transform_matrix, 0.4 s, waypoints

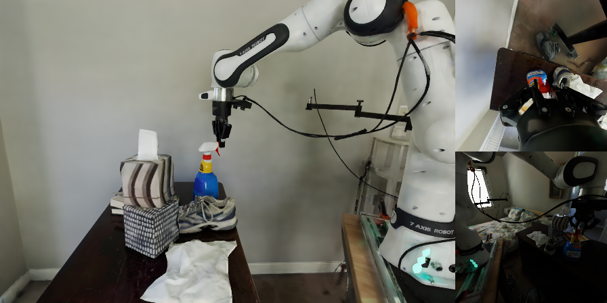R 623 -182 257, -1 -1 -100, -72 69 0, 27. Camera 289 673 460, 32 -91 -25, -94 -35 6
matrix: -0.691 -0.722 -0.012 0.623 -0.722 0.691 -0.011 -0.182 0.016 0.001 -1.000 0.257; gripper: 0.027

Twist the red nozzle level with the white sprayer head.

matrix: -0.676 -0.737 -0.027 0.622 -0.737 0.675 0.032 -0.173 -0.005 0.041 -0.999 0.280; gripper: 0.048
